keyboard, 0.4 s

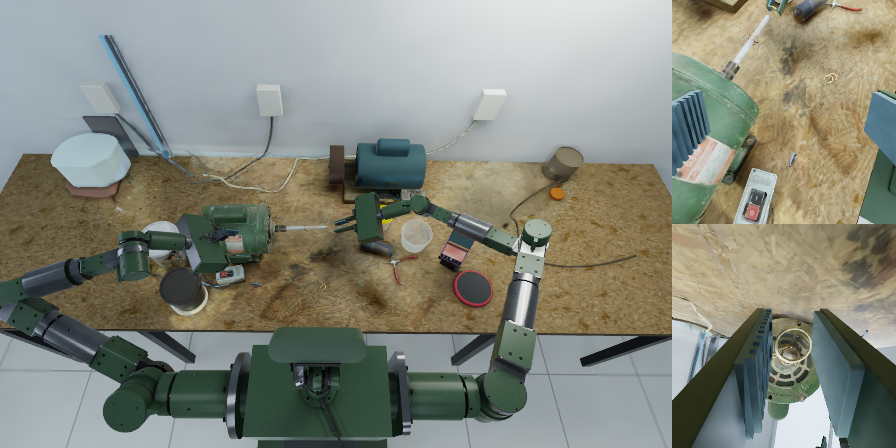R 33 1081 654, -84 55 3, 6 14 -99, 21. L -248 911 487, 63 70 33, 46 0 -89, 86. Camera 1169, 2 85 52, 100 -2 0

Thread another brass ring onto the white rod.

R> a7 r2 s1 x21
